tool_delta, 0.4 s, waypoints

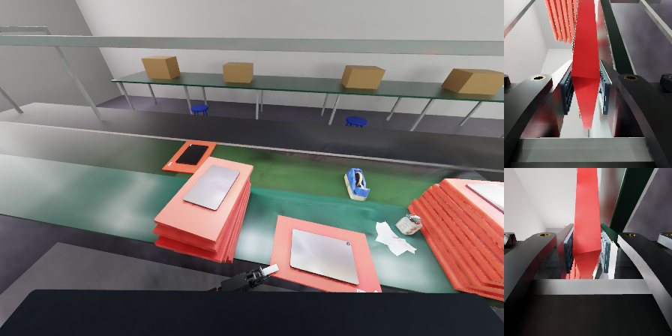R 447 731 137, -50 1 87, 0 100 -1, 21. L 89 732 225, 94 1 35, 0 100 -1, 21. Base. Camera 771, 0 65 76, 100 0 0

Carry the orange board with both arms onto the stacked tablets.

R453361540500500500479 L468361447500500500479 B500500500
